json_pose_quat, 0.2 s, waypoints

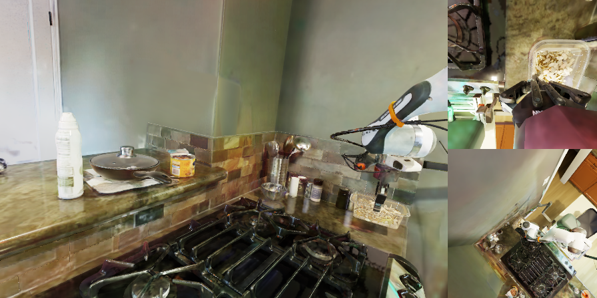R 296 -499 102, 2 -6 -100, 12 -99 6, 3. Camera 232 491 436, 61 -77 -20, -77 -64 9
{"arm": {"position": [0.296, -0.499, 0.102], "rotation": [0.032, 0.998, 0.060, 0.006], "gripper": 0.003}}

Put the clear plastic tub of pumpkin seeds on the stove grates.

{"arm": {"position": [0.316, -0.470, 0.139], "rotation": [0.048, 0.996, 0.077, 0.003], "gripper": 0.000}}
